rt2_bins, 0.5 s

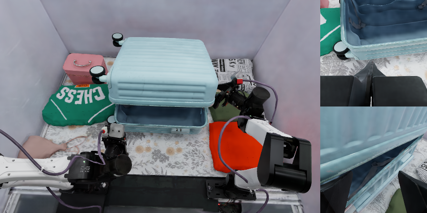R 385 -229 193, 69 72 -8, 72 -69 -4, 79. L 171 141 174, 96 -13 -25, -14 -99 0, 0. Camera -97 -3 847, 51 0 -86, 3 -100 1

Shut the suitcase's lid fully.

0 116 127 89 114 142 129 27 128 128 128 128 128 128 255
